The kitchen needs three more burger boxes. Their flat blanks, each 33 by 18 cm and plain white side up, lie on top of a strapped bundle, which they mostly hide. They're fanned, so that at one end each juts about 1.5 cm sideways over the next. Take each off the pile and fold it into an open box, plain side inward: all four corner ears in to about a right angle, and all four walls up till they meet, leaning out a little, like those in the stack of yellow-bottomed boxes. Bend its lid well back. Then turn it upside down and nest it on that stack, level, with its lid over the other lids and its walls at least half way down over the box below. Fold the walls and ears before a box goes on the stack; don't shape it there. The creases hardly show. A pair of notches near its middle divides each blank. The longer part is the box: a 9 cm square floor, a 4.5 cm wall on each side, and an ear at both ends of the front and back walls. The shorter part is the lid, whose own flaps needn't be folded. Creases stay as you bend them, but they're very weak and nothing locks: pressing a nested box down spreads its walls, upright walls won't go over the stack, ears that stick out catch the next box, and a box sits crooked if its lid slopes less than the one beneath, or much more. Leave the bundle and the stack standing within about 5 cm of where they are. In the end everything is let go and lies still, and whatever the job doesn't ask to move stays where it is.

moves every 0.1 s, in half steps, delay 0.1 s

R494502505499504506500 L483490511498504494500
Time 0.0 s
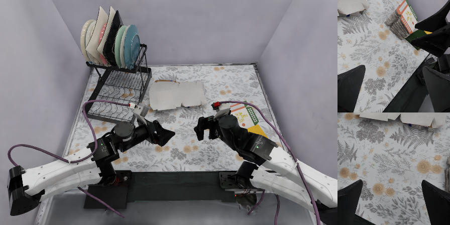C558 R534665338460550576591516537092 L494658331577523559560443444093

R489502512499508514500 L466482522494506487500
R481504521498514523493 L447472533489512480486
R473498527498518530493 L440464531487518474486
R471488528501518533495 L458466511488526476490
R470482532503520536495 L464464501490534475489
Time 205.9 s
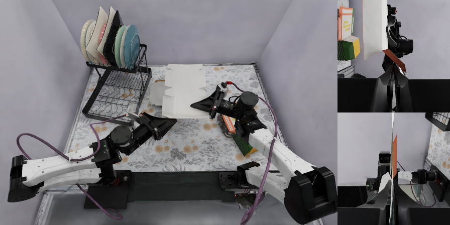C558 R517638345408502539501600498002 L502633328573500568498400502000

hold
hold
L497488505499498498500
L493478511496496498500
L493476516
L497482518
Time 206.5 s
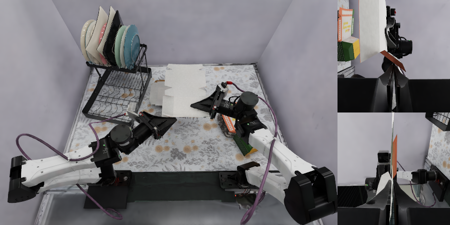C558 R517637345408502539501600498002 L501631329572500569498400502000

L500496513
L502504506
L496506495
L490504488
L468512480497504497500
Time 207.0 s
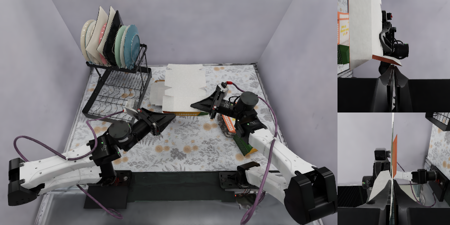C558 R517637345408502539501600498002 L500629331571500570499400502000

L451526475
L455530480
L469552494494508505500
L488562507492510509500
L502570522490512513500
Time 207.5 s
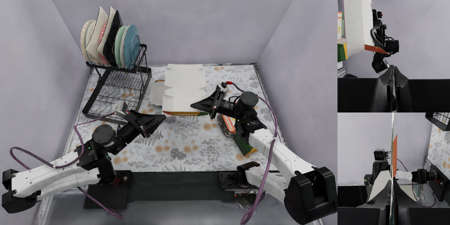C558 R517637345408502539501600498002 L492625329572493569492400499000

L508558519492512509500
L514536517494512505500
L515530516494510502500
L513520510496508501500
L512506508497506497500
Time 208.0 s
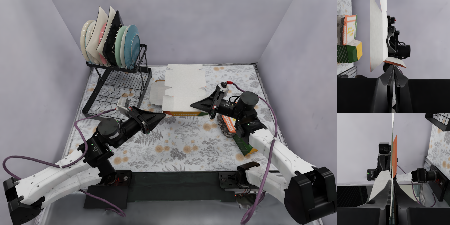C558 R517637345408502539501600498002 L492632334574501568499400503000

L509496508501506494500
L509492511502504493500
L510486512502502493500
L512480511502502490500
L511476507502502490500
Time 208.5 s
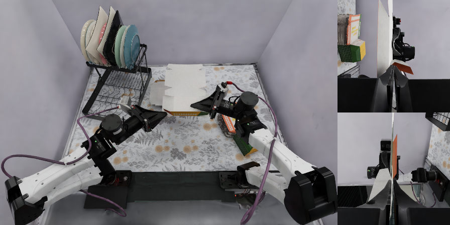C558 R517637345408502539501600498002 L493635337575504566502400505000

L507474505504502489500
L504472502504502489500
L502474499504500489500
L502476499504500489500
L500476500504500489500
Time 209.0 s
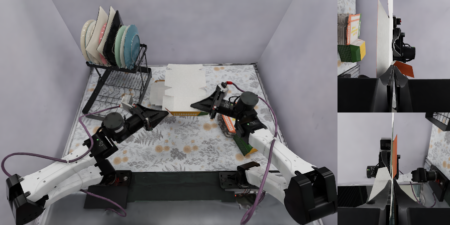C558 R517637345408502539501600498002 L494635337575504566501400505000

L500480500504500492500
L500486500502500493500
L500494500
hold
hold
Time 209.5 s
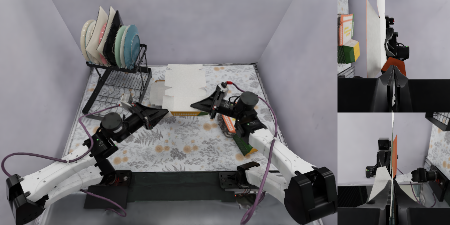C558 R517637345408502539501600498002 L494631337575499566497400503000

L500506500
L500508500
L500506500
L500506500
L500506500
L500506500
L500506500
L495506494
L487506487
L485508491500508503500
L485512497498516504500
L488518502498524507500
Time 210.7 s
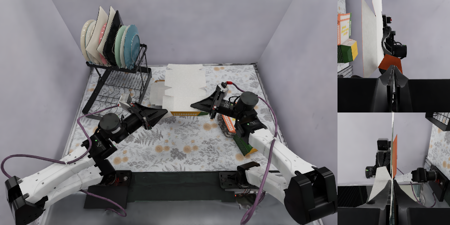C558 R517637345408502539501600498002 L493629337576497565495400501000

L495522497498532507500
L505520491498546507500
L512514490500556503500
L517502486503564500500
L522486480507570497500
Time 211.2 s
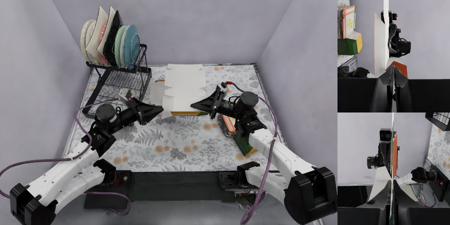C558 R517637345408502539501600498002 L490634341585502553499400506000

L529468466512564493500
L533460461514554491500
L528456465514538491500
L522462480512524493500
L518472488507514497500
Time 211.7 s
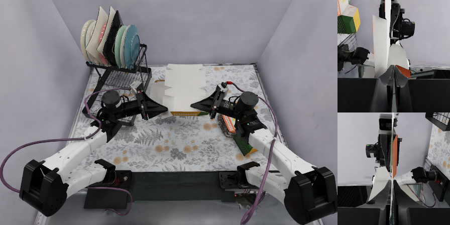C558 R517637345408502539501600498002 L495633340596501527500400507000

L517480492506508498500
L513484494503504497500
L511488494
L507490499
L504490499
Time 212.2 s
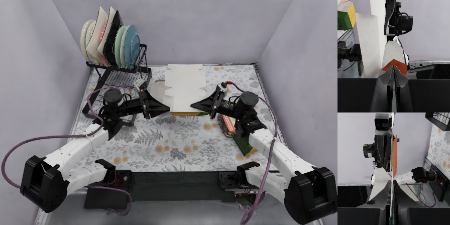C558 R517637345408502539501600498002 L497632339597500522499400505000

L493490498
L483490495
L463498496
L443504497
L431522510502508499500
L428544519498516501500
L449550516497520503500
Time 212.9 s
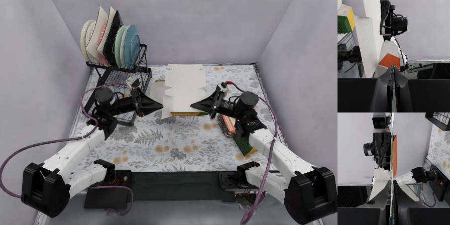C558 R517637345408502539501600498002 L489630342597497525497400501000

L475564517496522501500
L501572514498524501500
L510580522500522500500
L508562517500516500500
L520542525503514500500
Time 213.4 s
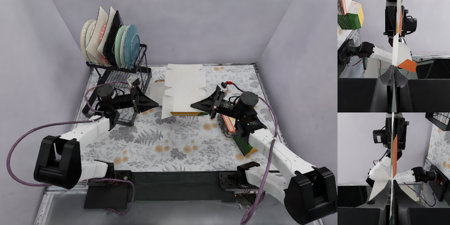C558 R517637345408502539501600498002 L486642350599499515498400506000

L532520533507514499500
L543516550504516499500
L543506566504518499500
L534496568504518499500
L521490545504514499500
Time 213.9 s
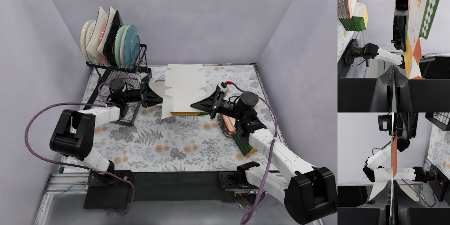C558 R517637345408502539501600498002 L492647360600499507498400506000

L512480518503510500500
L507474492500508500500
L507464489498506501500
L505456491
L505452491
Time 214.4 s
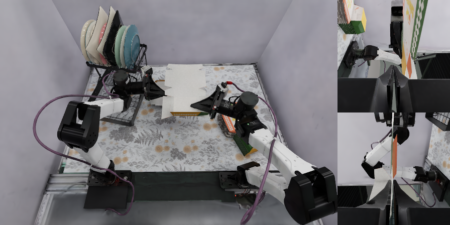C558 R517637345408502539501600498002 L494644366600498503498400503000

L504452486
L509460485
L511466486494502502500
L514470486494502502500
L516472487
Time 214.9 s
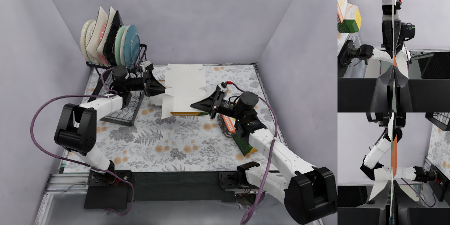C558 R517637345408502539501600498002 L496637365600498501498400503000

L511478491
L508482494
L502486496
L502488496
L502488496
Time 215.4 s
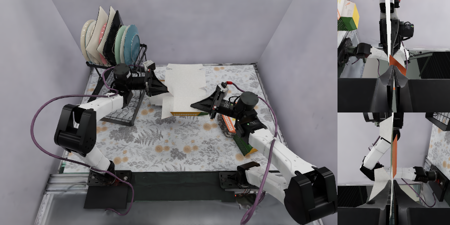C558 R517637345408502539501600498002 L497636364600498500498400504000

L502486496
L502488496
L500492497
hold
hold
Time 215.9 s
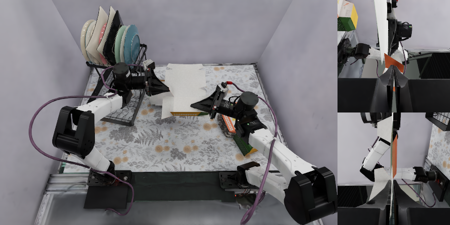C558 R517637345408502539501600498002 L497634363600498501498400504000

hold
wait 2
L502496499504498499500
L505488496507498499500
L509488498507498499500
L510486497
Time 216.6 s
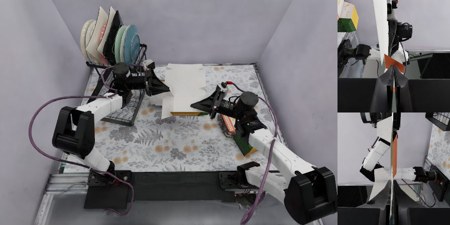C558 R517637345408502539501600498002 L498634363600499502499400503000

L507488499
L504492499
L503494500
L502496499
L502494499
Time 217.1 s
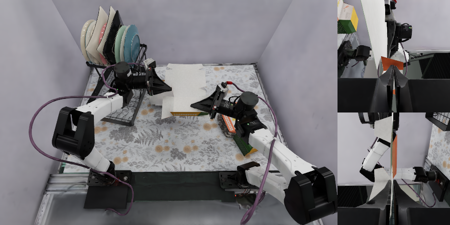C558 R517637345408502539501600498002 L499633363600499502499400502000

L499494498
L492496499
L482496499
L465496492500494500500
L458498483500492500500
L452504479497490500500
L457518478494492499516
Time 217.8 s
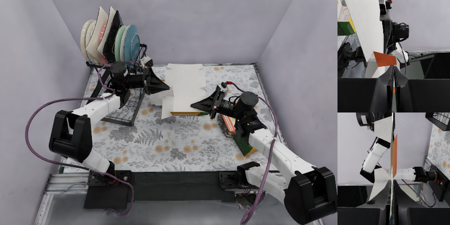C558 R517637345408502539501600498002 L496629362600497505497400498000

L466532484491494502516
L471536490488494502514
L474532490491496502500
L476526489493496501500
L476526489493496501500
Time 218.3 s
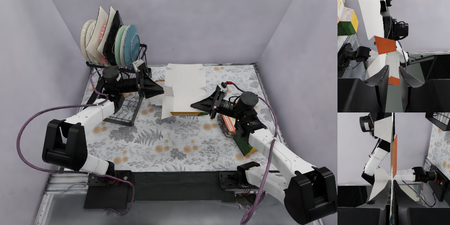C558 R517637345408502539501600498002 L491630359600497510498400498016

L477528488493496501500
L480526491493498501500
L485522494494498499500
L490522498
L492522496493500501500
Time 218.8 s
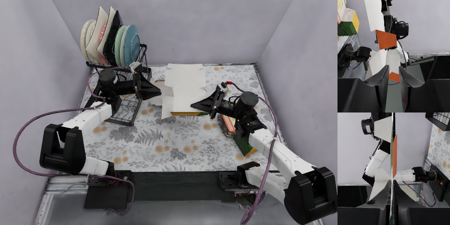C558 R517637345408502539501600498002 L488631358599497512498400498016

L492522496493500501500
L493522498493500501500
L493518498493500501500
L496510498
L497504500
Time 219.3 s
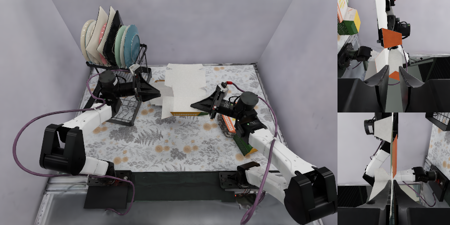C558 R517637345408502539501600498002 L488633358599498513498400501016

hold
hold
hold
hold
L495512484500492500513
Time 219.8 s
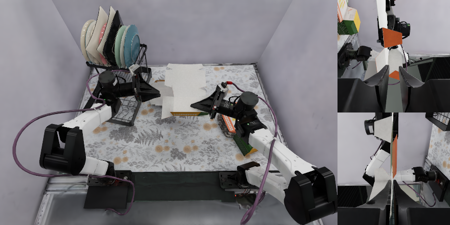C558 R517637345408502539501600498002 L487633358599498513498400501016

L489522468498482501513
L487530449497470500528
L488524443502460499520
L512516457503462500515
L537512475500466500500
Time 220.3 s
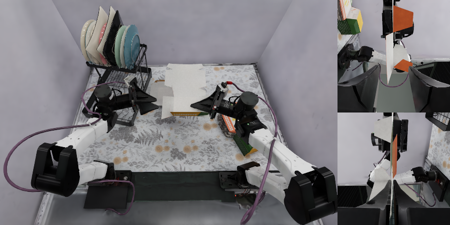C558 R517637345408502539501600498002 L485637347597497524497400502047

L560506498497474503500
L564512512493476503500
L544514523494478505500
L538508528497480505494
L537504529498484504494
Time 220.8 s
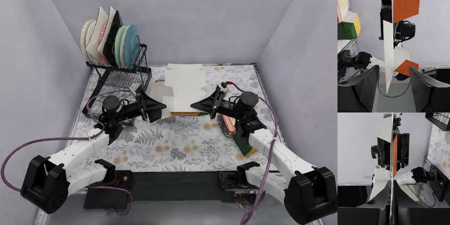C558 R517637345408502539501600498002 L494637342595497532496400502048

L539500525500488503492
L534492519503492503500
L529480520506492501492
L525472518510494500495
L528474516507494499500
